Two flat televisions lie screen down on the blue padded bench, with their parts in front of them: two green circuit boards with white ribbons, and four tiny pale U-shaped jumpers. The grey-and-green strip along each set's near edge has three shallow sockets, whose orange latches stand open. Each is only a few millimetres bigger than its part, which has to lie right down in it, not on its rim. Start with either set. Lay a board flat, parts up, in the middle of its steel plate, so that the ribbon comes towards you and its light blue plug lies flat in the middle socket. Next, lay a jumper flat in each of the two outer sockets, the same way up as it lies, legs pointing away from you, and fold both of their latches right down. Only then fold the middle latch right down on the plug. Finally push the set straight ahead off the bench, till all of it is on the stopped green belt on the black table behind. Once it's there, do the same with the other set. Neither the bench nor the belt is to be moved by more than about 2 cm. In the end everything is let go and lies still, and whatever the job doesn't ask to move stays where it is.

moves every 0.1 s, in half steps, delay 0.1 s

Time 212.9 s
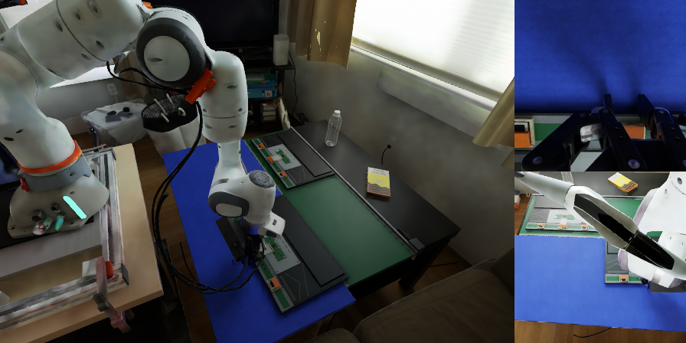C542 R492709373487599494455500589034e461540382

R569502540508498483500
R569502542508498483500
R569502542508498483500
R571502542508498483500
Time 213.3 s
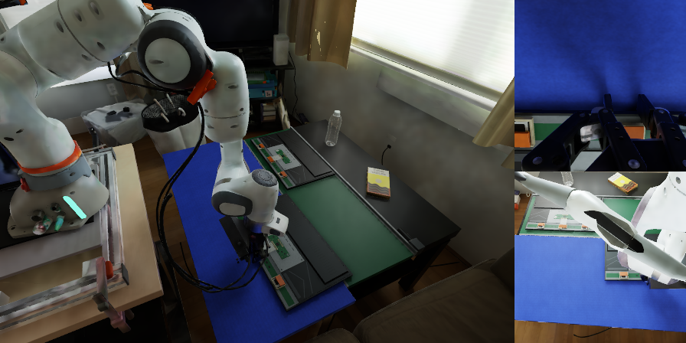C542 R495709375489599494455500589034e461541382

R571502540508500483500
R569502540508500483500
R569502540508500483500
R569502540508500483500
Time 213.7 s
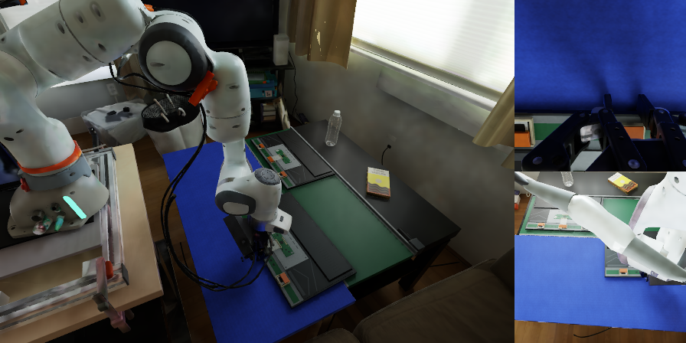C542 R498710377491599495455500589034e461542383

R569502540508500483500
R569500540510500484500
R569500540510500484500
R569500540510500484500
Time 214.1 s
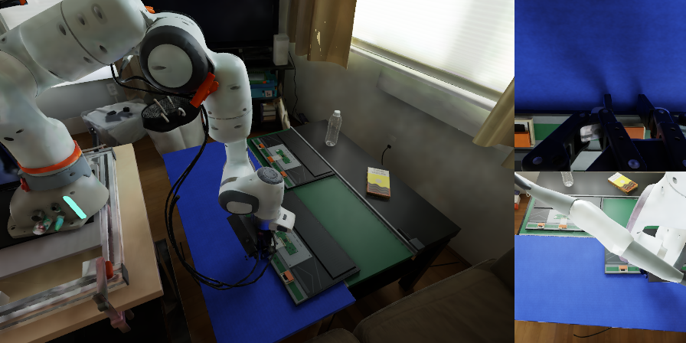C542 R502710379493600496455500589034e461543383

R569500540510500484500
R570498538510500484500
R570498538508500483500
R568498537507500485500
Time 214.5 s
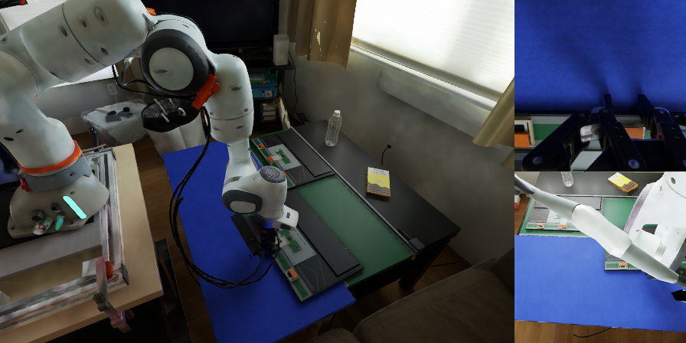C542 R506710381495600497454500589034e461544383

R568498537507502485500
R568498537507502485500
R568496537507502487500
R568496537507500487500
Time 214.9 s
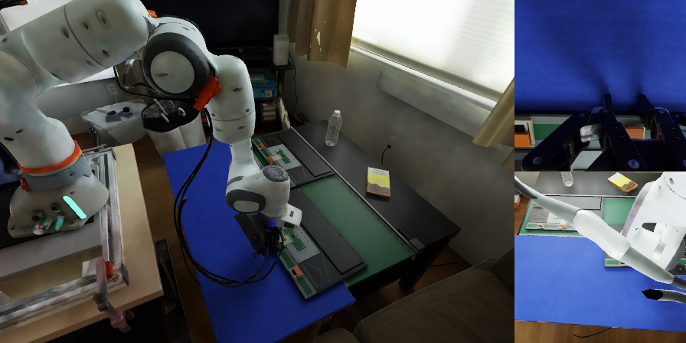C542 R510710383497600498455500589034e462545383

R566496537507500487500
R566494537506500489500
R556494533506502489500
R556494533506502491500
